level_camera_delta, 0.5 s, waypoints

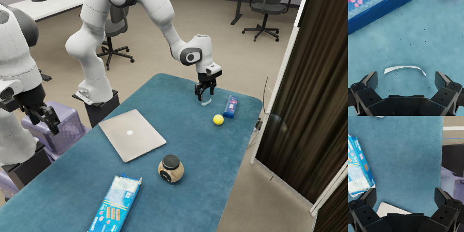R -392 481 524, 0 100 1, -86 0 51, 85. L 178 741 1054, 13 98 -15, -75 0 -66, 85. Camera 782, 0 64 77, 100 0 0

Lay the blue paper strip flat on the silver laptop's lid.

L505524498500500500479
